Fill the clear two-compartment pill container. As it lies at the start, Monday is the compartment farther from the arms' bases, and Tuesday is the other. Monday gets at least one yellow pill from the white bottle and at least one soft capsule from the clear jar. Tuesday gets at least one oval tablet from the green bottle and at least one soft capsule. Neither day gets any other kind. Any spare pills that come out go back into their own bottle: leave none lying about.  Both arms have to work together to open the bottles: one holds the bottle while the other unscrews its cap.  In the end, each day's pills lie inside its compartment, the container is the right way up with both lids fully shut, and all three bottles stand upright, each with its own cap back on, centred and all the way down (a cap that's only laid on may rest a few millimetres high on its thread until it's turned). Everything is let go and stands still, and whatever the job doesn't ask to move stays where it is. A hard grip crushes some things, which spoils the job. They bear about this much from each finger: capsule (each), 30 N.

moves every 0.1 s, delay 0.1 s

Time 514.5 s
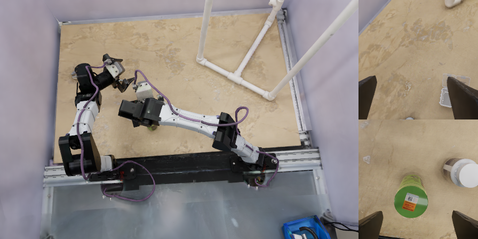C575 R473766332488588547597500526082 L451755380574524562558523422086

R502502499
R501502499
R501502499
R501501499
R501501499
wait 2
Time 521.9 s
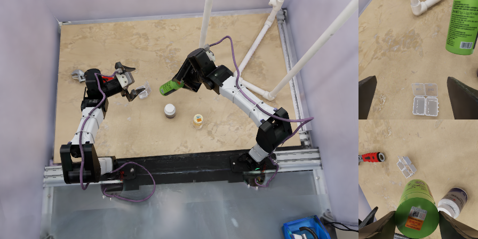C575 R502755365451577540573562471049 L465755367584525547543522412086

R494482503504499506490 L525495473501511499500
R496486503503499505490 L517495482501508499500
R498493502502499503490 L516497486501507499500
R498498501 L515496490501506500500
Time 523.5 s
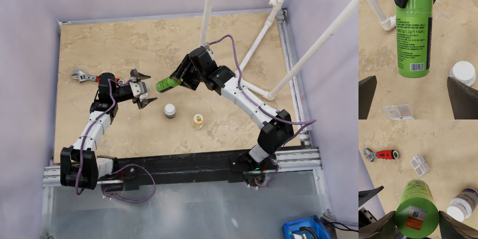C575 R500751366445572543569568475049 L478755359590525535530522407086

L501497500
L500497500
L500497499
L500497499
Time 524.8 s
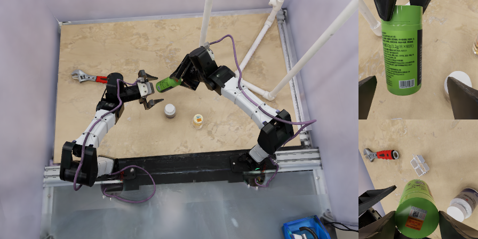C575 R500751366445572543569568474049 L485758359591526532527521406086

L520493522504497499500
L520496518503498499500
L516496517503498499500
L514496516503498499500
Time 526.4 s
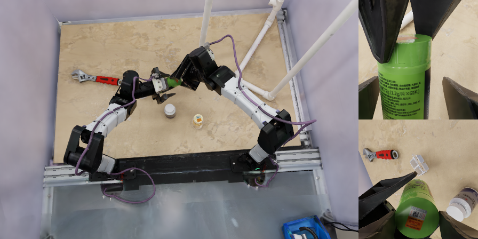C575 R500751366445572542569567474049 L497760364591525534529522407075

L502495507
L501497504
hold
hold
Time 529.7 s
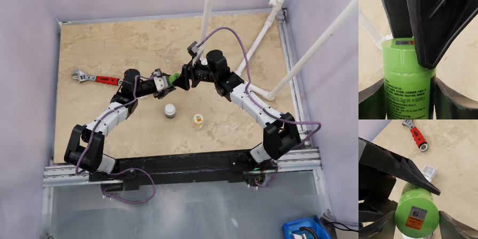C575 R499747365410536525540544581049 L498758366590524535530524408049

R495504498522477502490 L499503499
R494505498516482502490 L500503499
R495505499510488502490 L500503499
R495504499505492502490 L496507498
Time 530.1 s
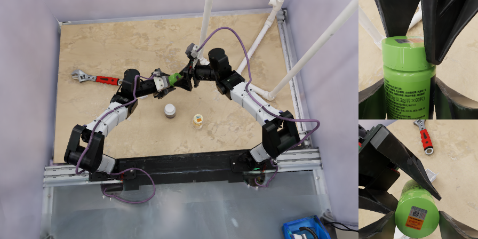C575 R499747364407532517527531591049 L498758366590524535530524408049

R496504500503495502490 L491512498
R496504500502496502490 L482520498
R496505500501496501490 L474528497498500502490
R497506499500497501490 L465528496494499507490
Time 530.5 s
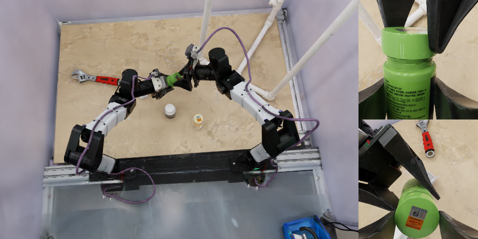C575 R498747364406531515524527593049 L495760366590525536530523408049

R498505499 L461525494490499512490
L472519492490500511490
L471514490488500514490
R501503500 L468515489486500516490
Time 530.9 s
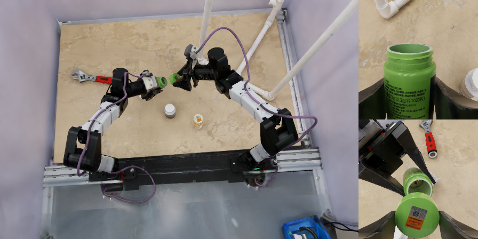C575 R497748364405530513521527594049 L483766367586535537532520407049

R501503499 L458519489483498519490
R501503500 L452523488481496521490
L451528484478496522490
L451532482476496523490
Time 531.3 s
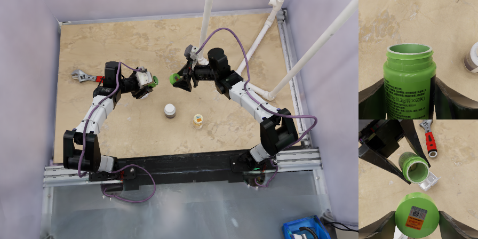C575 R498748364405530513521527594049 L472766368578551536532516407049

L450536482475495524490
L450537481475495524490
L463531481480497518490
L469529482481498519490
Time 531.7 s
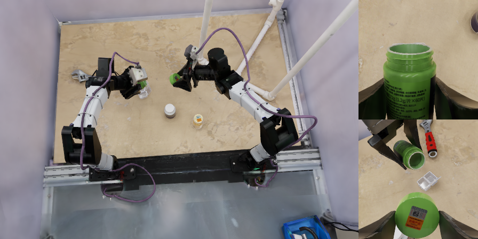C575 R498748364405530513521527594049 L457773366562573529536506407049

L474529484482498520490
L480524488485498517490
L486526490486498518490
L492527489486499518490
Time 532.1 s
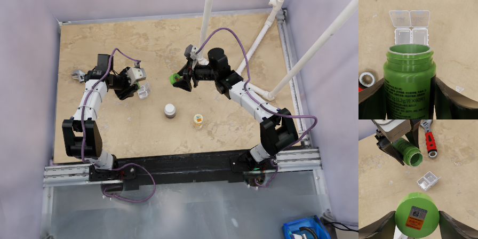C575 R498748364405530513521527594049 L451777365551583523538502407049

L496526491487500518490
L497525492488499516490
L495521491489497514490
L496518492490496513490
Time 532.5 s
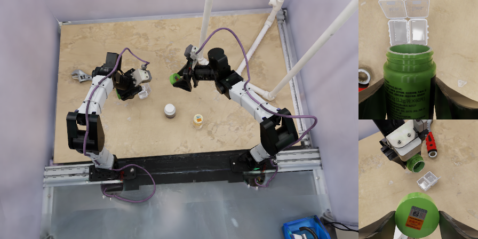C575 R498748364405530513521527594049 L451782365539591516535501406049

L497517492491497512490
L499517492491497511490
L499518492491497511490
L498515492491497509490
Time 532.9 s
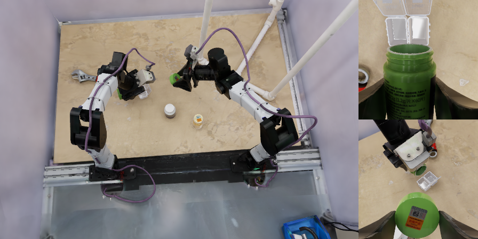C575 R498748364405530513521527594049 L451785365530594513535501406049

L497512492492497507490
L496508491493497505490
L497507491494497504490
L498507491494498503490
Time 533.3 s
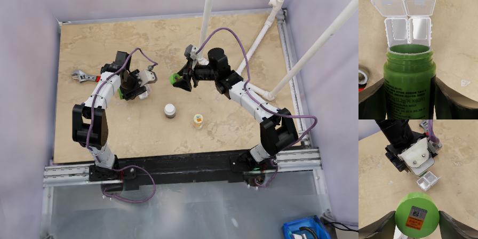C575 R498748364405530513521527594049 L451786366527596512536501407049

L499507492495498503490
L499505494496499502490
L499502496
hold
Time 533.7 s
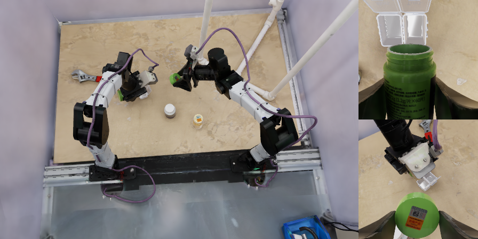C575 R498748364405530513521527594049 L451788364524597507538498407049

hold
hold
hold
L501503496498499505490
L501506491496498511490
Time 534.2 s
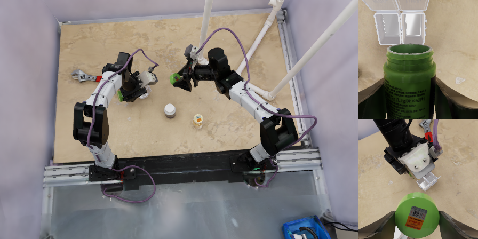C575 R498748364405530513521527594049 L450788363523597507538498408049

L501505490494498515490
L498502490492498518490
L497499499496497510490
L496497505499497503490
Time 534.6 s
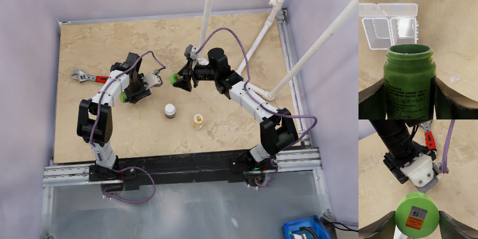C575 R498748364405530513521527594049 L453789362510599502538498408049

L498498506501498496490
L499498507502499495490
L499501506504499489490
L501503505506500484490
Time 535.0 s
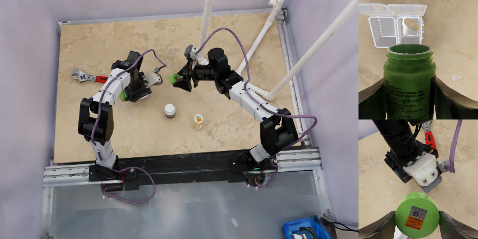C575 R498748364406530513521527594049 L452789363512599503540498409049

L500504500506501486490
L500500496505502490490
L503495497505503493490
L504494499505503494490
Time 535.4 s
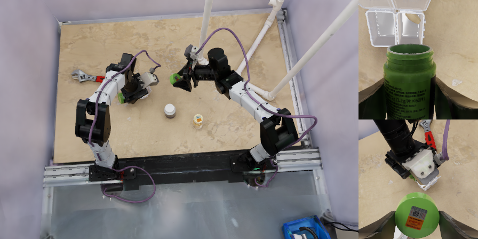C575 R498748364406530513521527594049 L451791362520598505542496409049

L502496498504503495490
L502497498503503496490
L501497499503503496490
L501496500503502496490
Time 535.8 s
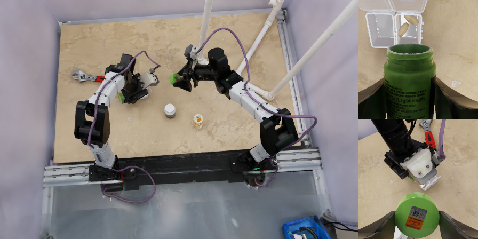C575 R498748364406530513521527594049 L451791362521598506542496409049

L501496499503502496490
L501496500502502497490
L502497500502502498490
hold
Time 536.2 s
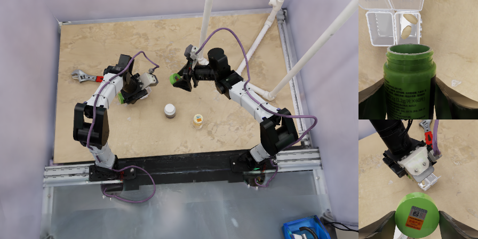C575 R498748364406530513521527594049 L451790362523597507540497409049

hold
hold
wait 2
L497496501503499493490
L494492501506499486490
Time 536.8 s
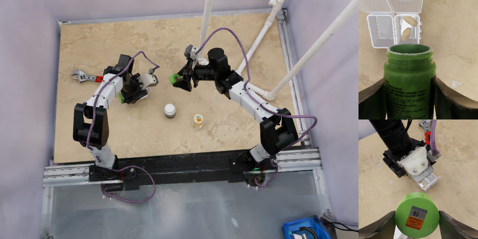C575 R498748364406530513521527594049 L451790362525596508539497408049

L493479501509499480490
L496466503511500477490
L510462505513503475490
L520464503513506475490
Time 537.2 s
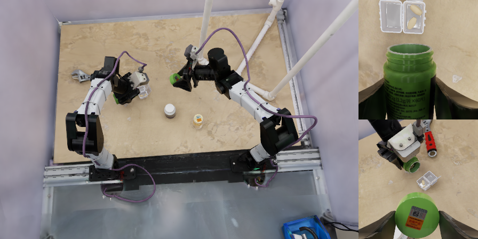C575 R498748364406530513521527594049 L447782362542589519543499410049

L533476501513508475490
L542483502514509476490
L548487505515508476490
L552485509517508476490
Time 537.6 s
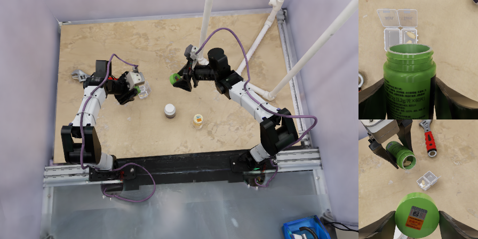C575 R498748364406530513521527594049 L454777361559577526538502407049

L555482512518507476490
L555480513519507476490
L553479514519506475490
L553477515519506475490
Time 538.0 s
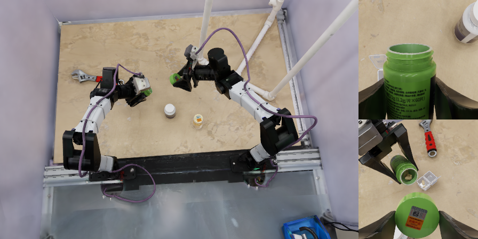C575 R498748364406530513521527594049 L469776361576557531531510406049

L551475515519506475490
L548473515519505477490
L539475514516504481490
L535475513512503485490
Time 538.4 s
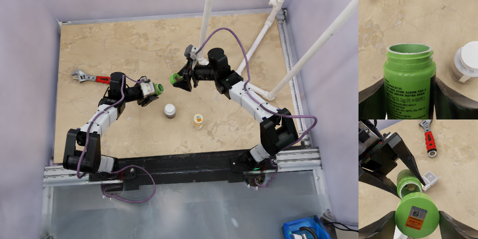C575 R498748364406530513521527594049 L481772362586538534529519406049

L534474512508502489490
L530475509505501492490
L525479508502500495490
L514485512501498497490
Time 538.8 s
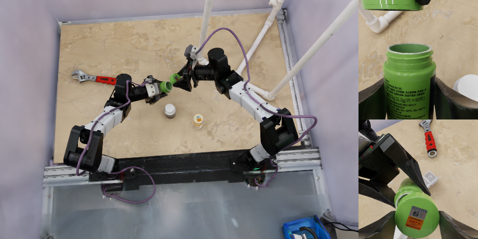C575 R498748364406530513521527594049 L490766362591527532527523406049

L508488515501496498490
L504492514500496498490
L504495512500496499490
L504495512501497499490
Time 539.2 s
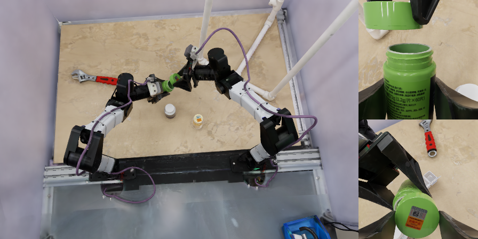C575 R498748364406530513521527594049 L492764363591525532527523406049

L504495512501497499490
L503495510501497499490
L502498507
L501499503
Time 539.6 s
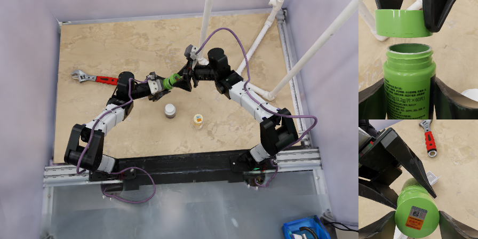C575 R498748364406530513521527594049 L493763365590524535529524407049

hold
hold
hold
hold
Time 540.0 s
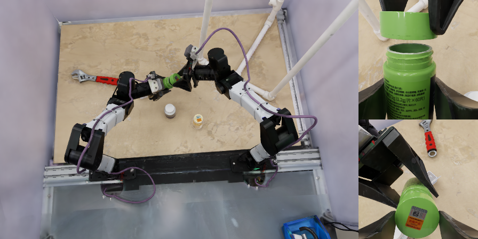C575 R498748364406530513521527594049 L493763366590524536530524408049

hold
L501499500
L502497500
L503496500
L503496499
L503497499
L503498499
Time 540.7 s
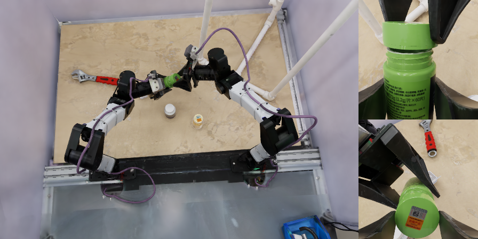C575 R498748364406530513521527594049 L494761366591523535530525408049

L503498499
L503496499
L502497499
hold
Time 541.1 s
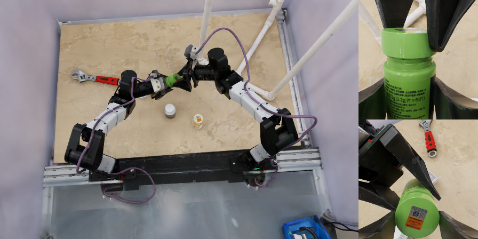C575 R498748364406530513521527594049 L496760366591524535529525408049

hold
L498500499
L498500499
L498500499
L498500499
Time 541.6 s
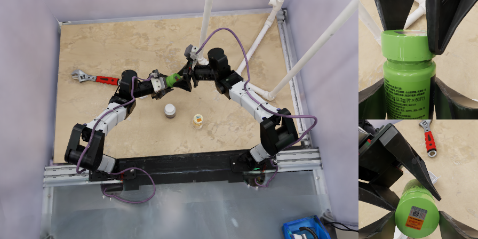C575 R498748364406530513522527594049 L496760366590524535530524408049

hold
hold
hold
L499498499
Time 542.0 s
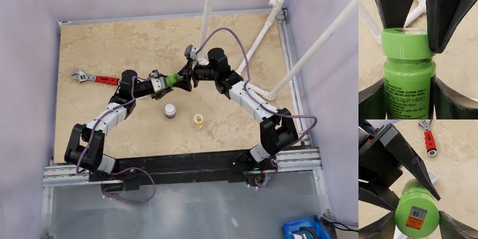C575 R498749364406530513522527594049 L495761366590525535530523407049

L500498499
L500498499
L501498499
L503497500
L505496499
L505494500
L506493501
L507492501
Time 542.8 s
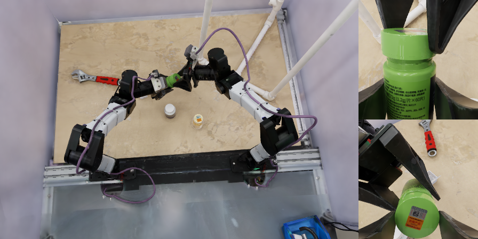C575 R498749364406530513522527594049 L496760366590525535530523407049

L507493501
L506493501
L506494501
L505495501
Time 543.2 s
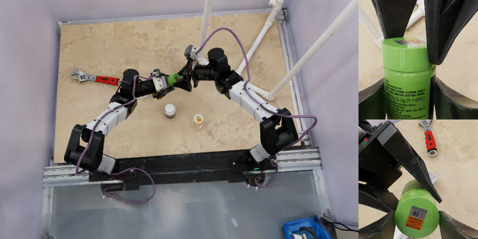C575 R498749364406530513521527594049 L497759366590525535530523407049

L503496501
L503496501
L503496501
R500499500494505500490 L503496501
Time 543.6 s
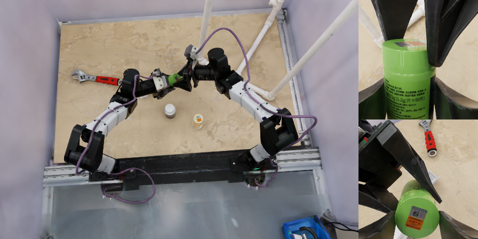C575 R498749364406530513521527594049 L497759366590525535530523407049

R500500501489511500490 L503496501
R501500502484516499490 L503496501
R502500502482519499490 L503496500
R502499501481521498490 L503496500
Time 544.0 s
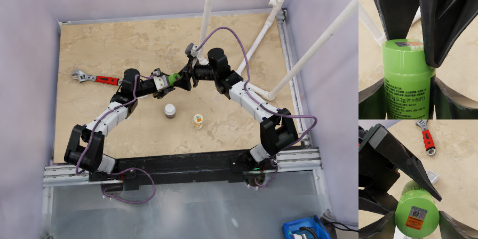C575 R498749365407531517528536589049 L497759366589526536531523408049

R503500500480521498490 L503497499
R503502500479522498490 L503497498
R503502500479522498490 L503497498
R503502499478522498490 L503497498
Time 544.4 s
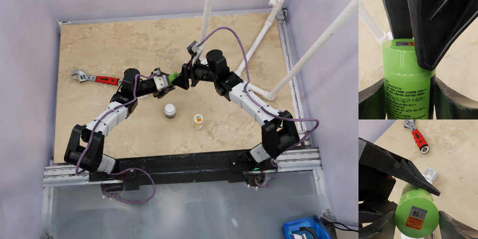C575 R498749366411536528544550575049 L497759367589526537531523408049

R503502499478522497490 L503497498
R502501499478522497490 L502497499
R502501500478522497490 L502497499
R502501499478522497490 L502497499
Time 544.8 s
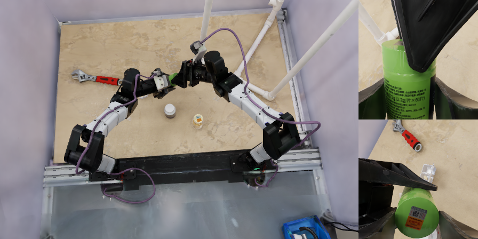C575 R499749366417543536556562554049 L498759366589526536531523408049

R502501499478522497490 L502497499
R502502499478522497490 L501498499
R502503499478522497490
R502505499478522497490
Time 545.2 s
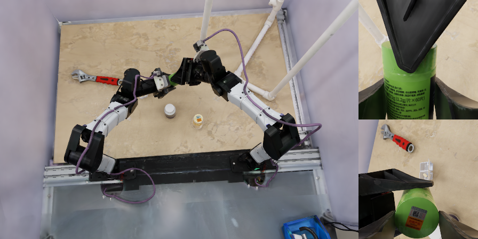C575 R499749367426552542566569530049 L498758367590524536530524408049

R502507499478521497490 L500502499
R501507499478521498490 L499503499
R501507499478521498490 L499503499
R501507499477522498490 L499503500
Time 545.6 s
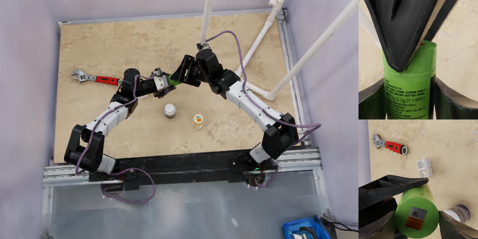C575 R500749367435561544570571504049 L498757366590524536530524408049

R501507499477522498490 L499502500
R501506499480520498490 L498503500
R500505499483517498490 L496504501
R500504499489513499490 L496504501
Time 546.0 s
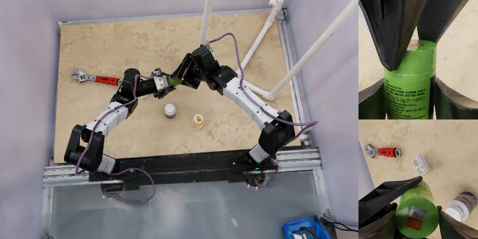C575 R501750366444571542569568477049 L498758366590524535530523407049

R500504499492509499490 L497503501
R500504499495506499490 L497503501
R499503500496506499490 L496503502
R499502501496506499490 L496503503
